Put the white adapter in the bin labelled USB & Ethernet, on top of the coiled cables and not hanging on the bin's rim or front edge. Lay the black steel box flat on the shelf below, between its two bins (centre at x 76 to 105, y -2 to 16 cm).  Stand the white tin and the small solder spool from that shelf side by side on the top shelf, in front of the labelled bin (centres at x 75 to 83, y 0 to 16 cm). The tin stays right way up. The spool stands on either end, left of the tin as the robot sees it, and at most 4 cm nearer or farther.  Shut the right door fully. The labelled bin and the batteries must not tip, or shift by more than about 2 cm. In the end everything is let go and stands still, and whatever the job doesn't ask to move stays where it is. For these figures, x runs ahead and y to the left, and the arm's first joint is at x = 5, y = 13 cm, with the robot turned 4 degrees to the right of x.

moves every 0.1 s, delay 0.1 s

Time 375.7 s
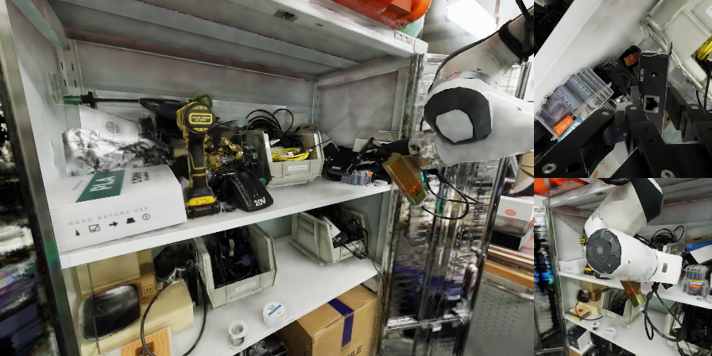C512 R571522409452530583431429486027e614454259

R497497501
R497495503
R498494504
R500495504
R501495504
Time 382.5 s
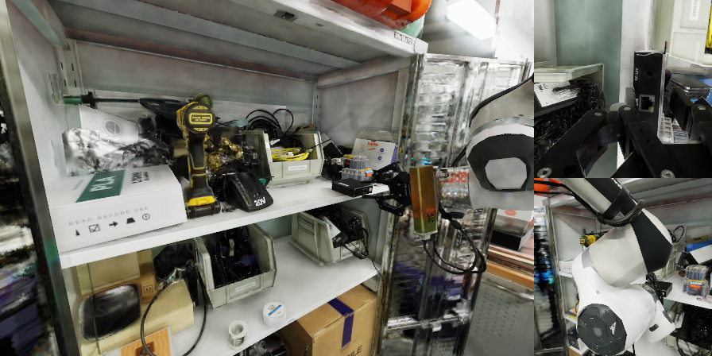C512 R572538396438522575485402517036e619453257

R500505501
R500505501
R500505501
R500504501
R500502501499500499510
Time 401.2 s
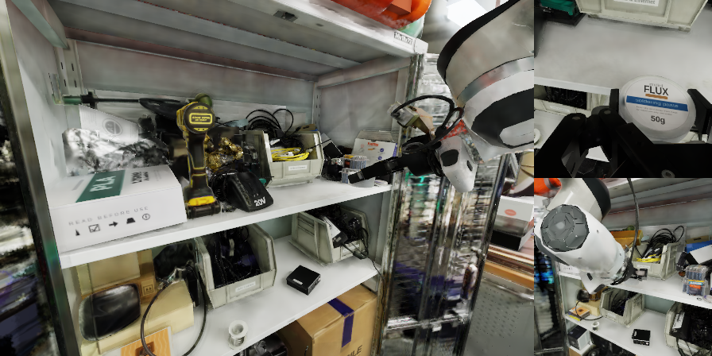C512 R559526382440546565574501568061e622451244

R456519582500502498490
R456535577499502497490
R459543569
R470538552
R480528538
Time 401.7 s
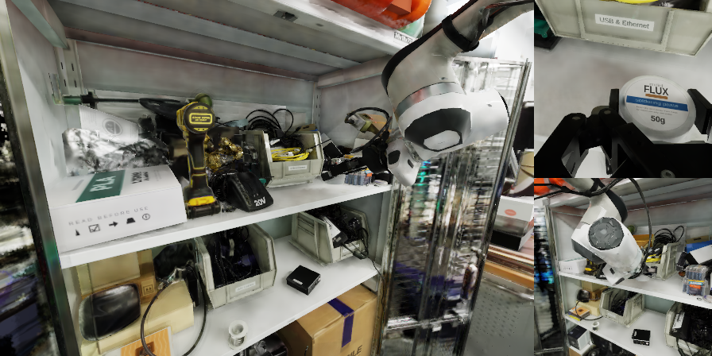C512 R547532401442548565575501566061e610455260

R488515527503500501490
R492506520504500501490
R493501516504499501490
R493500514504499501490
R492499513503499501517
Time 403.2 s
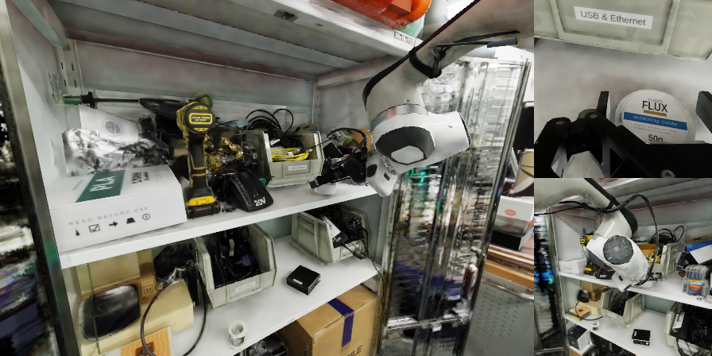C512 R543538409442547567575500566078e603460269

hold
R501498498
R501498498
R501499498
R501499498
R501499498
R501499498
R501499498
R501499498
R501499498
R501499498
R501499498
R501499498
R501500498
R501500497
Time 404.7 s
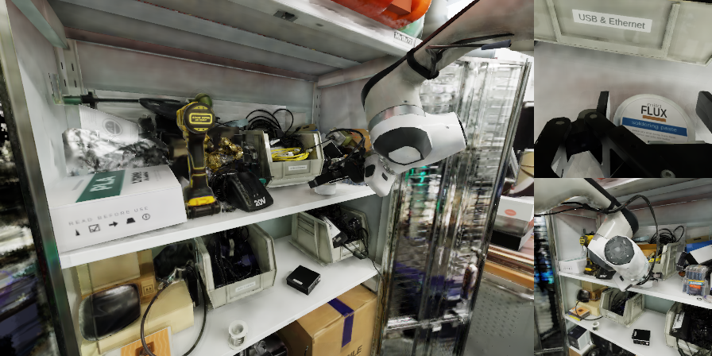C512 R543538410442546567576500566078e602461270

R501501497
R501501498
R500501498
hold
hold
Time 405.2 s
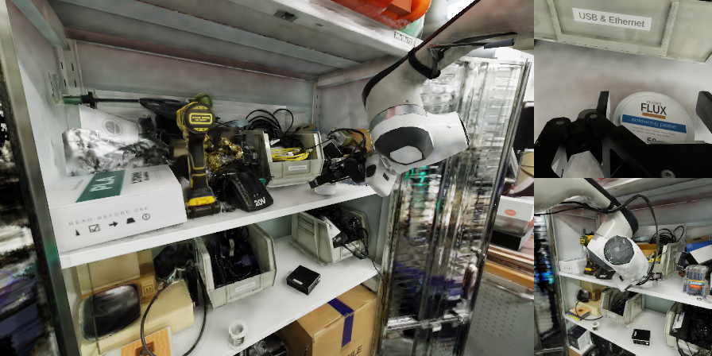C512 R543538409442547567576500565078e603460269

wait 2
R508491490
R518482479
R526477464
R531476451
R531487434500499499500
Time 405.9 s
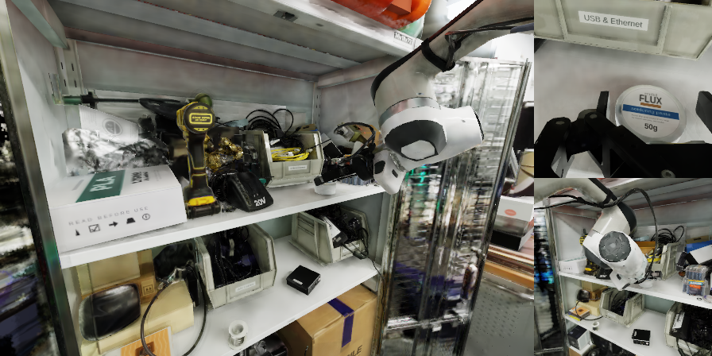C512 R546536406442546567576501565078e605458266

R529498421
R513517418500496498500
R498531419499493498500
R480546428499490498500
R468555438500487498500
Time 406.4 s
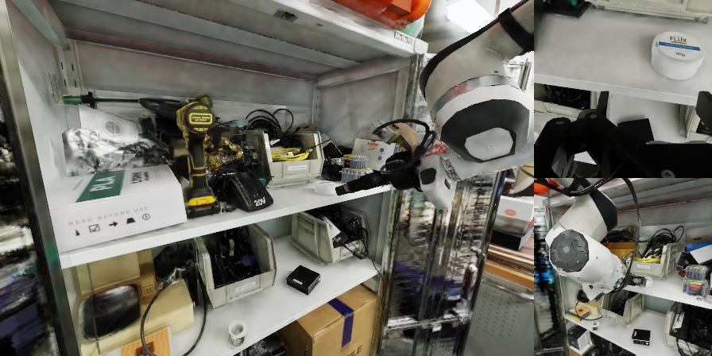C512 R552537379439546564573501568078e618452249

R459561450500486498500
R455565459501487498500
R451568470501488498500
R447572478500489498500
R444576486500490498500
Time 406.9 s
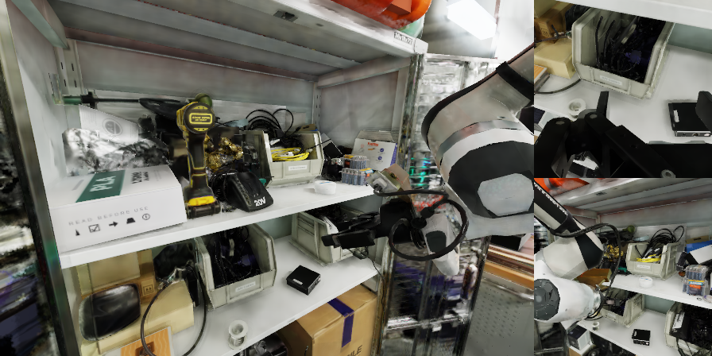C512 R536557359429545554560501580078e615452250

R442579491500490498500
R440580495500491497500
R438582498500491497500
R436582499500491497500
R435584499500490497500
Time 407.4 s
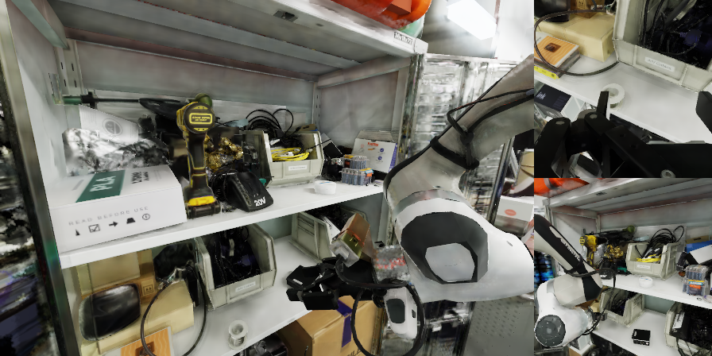C512 R517581351422545544549501587078e599459264

R442576505500492497500
R449568510500495497500
R465548513501498497500
R478531512
R487518510
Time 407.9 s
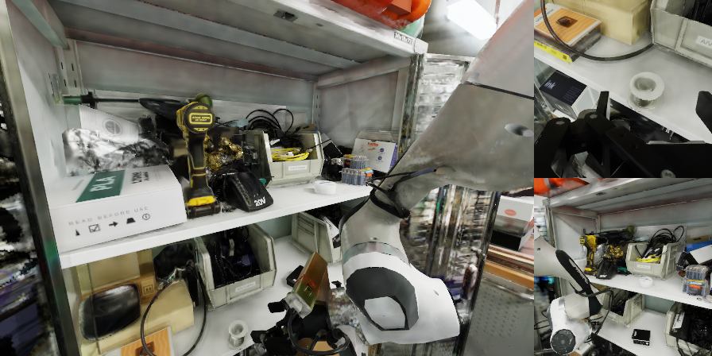C512 R500602349419546537542501591078e582472275

R492511508
R494508507
R496509505
R497510504
R498510503
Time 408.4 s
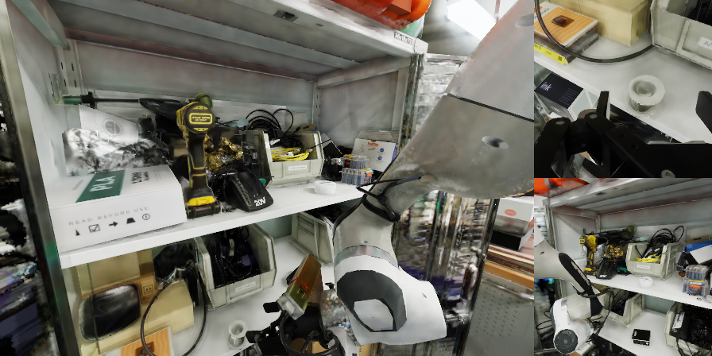C512 R498604351419545537542500591078e580475277

R499507502
R500504501
hold
R501498500
R502498500
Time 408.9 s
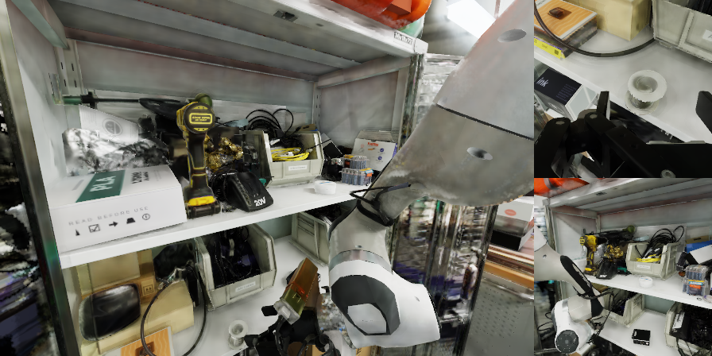C512 R497606352420547537542500591078e578477277

R502498500
R501498499
R501498499
R501498498
R501498498
R501498498
R501498498
R501498498
R501498498
R501498498
R501498498
R501498498
R501498499
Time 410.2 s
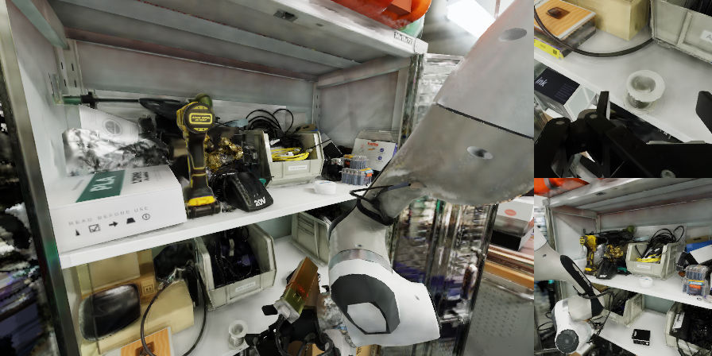C512 R497606352420547538542499591078e579477277

hold
hold
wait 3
R491507504
R484514508
R475521512
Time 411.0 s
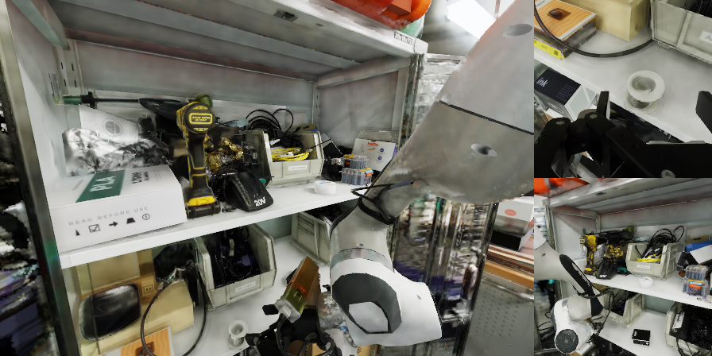C512 R497606352420547538542499591078e578477277

R467529516
R463535519
R462539520
R467536519
R473531517
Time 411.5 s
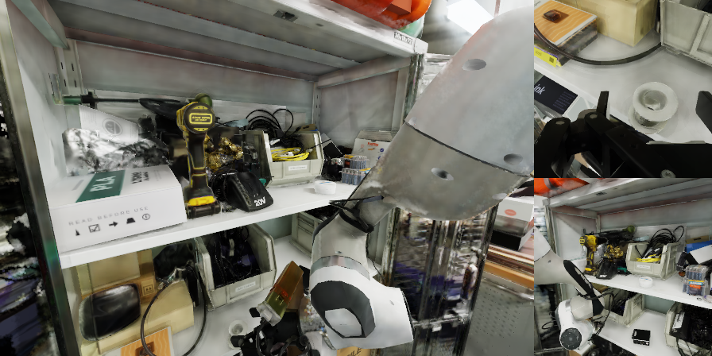C512 R488611355419546537542500591078e573483280

R481523514499501499467
R486517512500501499467
R490512510500501500460
R492509508500500500460
R494506506500500500460
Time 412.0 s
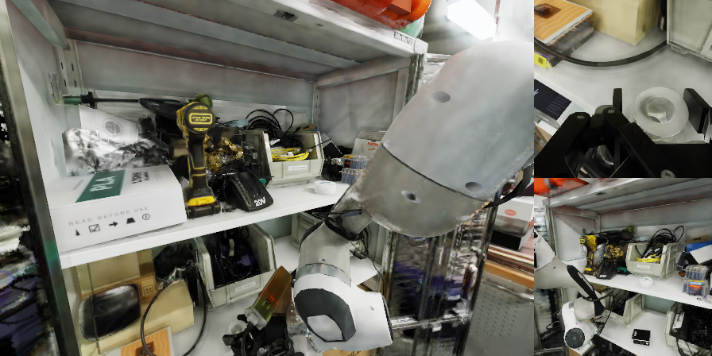C512 R484615357419546537542500591052e570489281

R494504506500500499460
R493494506500500499460
R492484507500500499460
R492484505500500500460
R493488504
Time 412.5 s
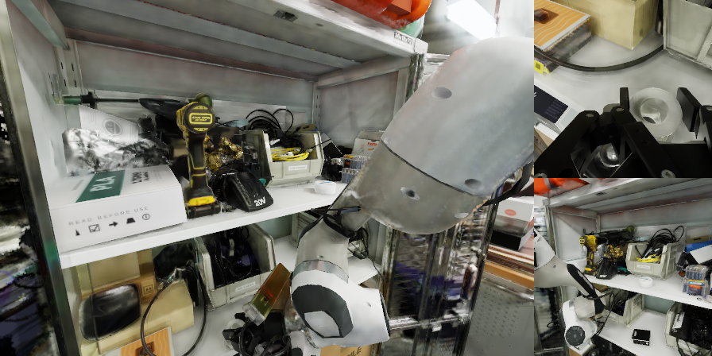C512 R483613358420547538542500591046e570488281

R495494502
R497500501
R497502501
R497502500
R497502501
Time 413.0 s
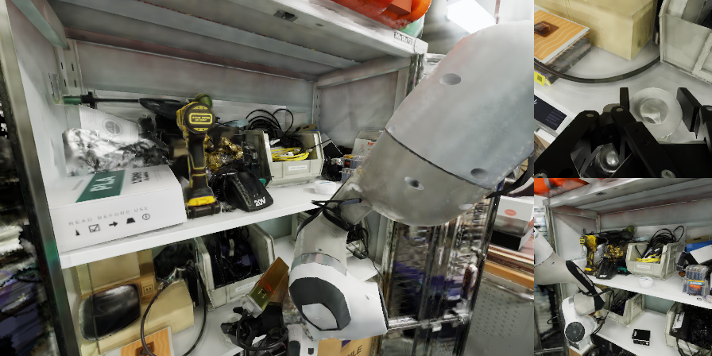C512 R482610359420546538543500590046e571487280

R497502501
R498502501
R498502501
R498503501
R499503501
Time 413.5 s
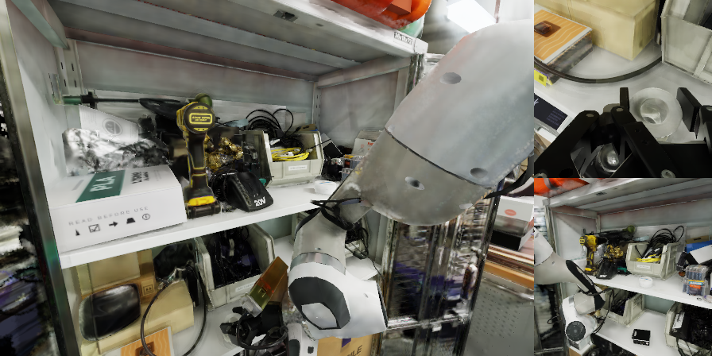C512 R482610359420546537542500591046e571487280

R499503501
R500503501
R500502501
hold
hold
hold
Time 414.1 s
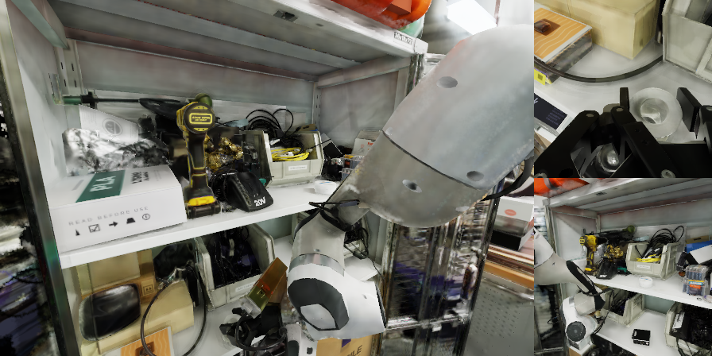C512 R482611359420547537542500591046e571486280

hold
R519480497500501500490
R538461494500502500490
R557441491500504500490
R570426486500505500490
R575418481500505501490
R576416476499504502490
R573417476499504502490
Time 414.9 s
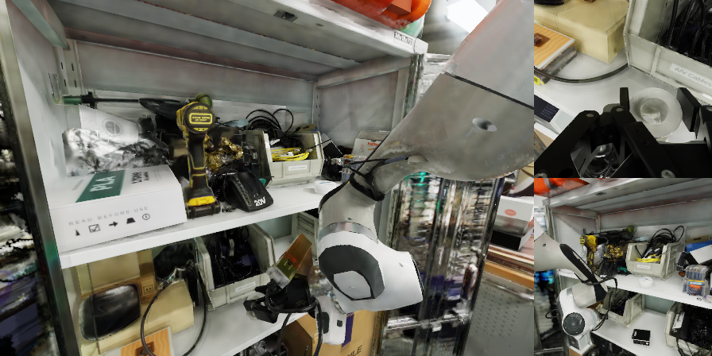C512 R498594361423548541546498589046e582473274

R570418479499505502490
R563417485499506502490
R557416491500506503490
R552415497500507503490
R549416501500508503490
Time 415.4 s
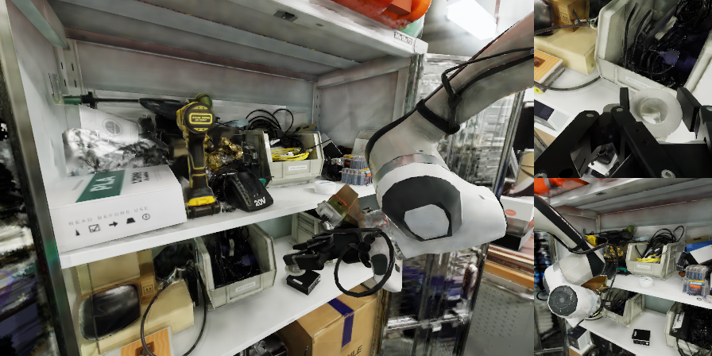C512 R520565361426548547553498585046e603457259

R546417504499508503490
R544419505499508503490
R536428510499508503490
R529437515499508503490
R510459527499509502490
